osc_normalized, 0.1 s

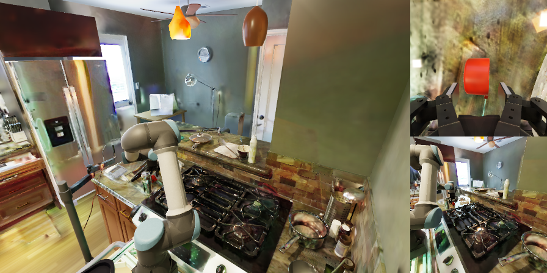R 427 489 255, 0 0 -100, 100 0 0, 52. Camera -321 -493 1070, 75 53 -39, 57 -82 0

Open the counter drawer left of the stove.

[0.011, -0.008, 0.129, 0.054, -0.019, 0.009, -0.22]
